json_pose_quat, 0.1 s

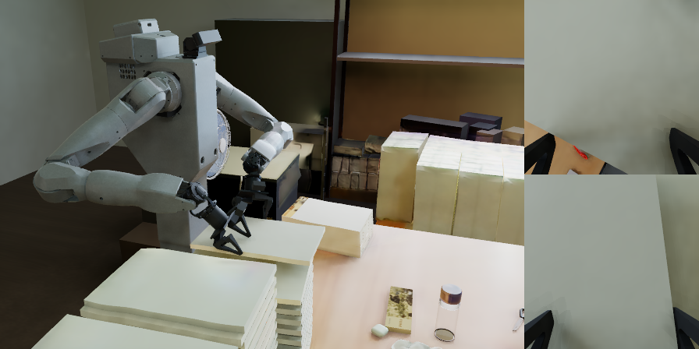R 451 -445 392, 69 16 -70, 6 -98 -17, 90. L 405 -241 378, 21 -65 -73, -85 -49 19, 90. Camera 935 -1673 1098, -31 89 -34, 95 32 0
{"right": {"position": [0.451, -0.445, 0.392], "rotation": [0.090, -0.923, 0.002, -0.375], "gripper": 0.090}, "left": {"position": [0.405, -0.241, 0.378], "rotation": [0.256, 0.820, -0.437, 0.266], "gripper": 0.090}}

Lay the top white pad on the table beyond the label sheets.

{"right": {"position": [0.448, -0.385, 0.403], "rotation": [0.144, -0.917, -0.005, -0.372], "gripper": 0.089}, "left": {"position": [0.396, -0.243, 0.415], "rotation": [0.306, 0.794, -0.448, 0.275], "gripper": 0.089}}
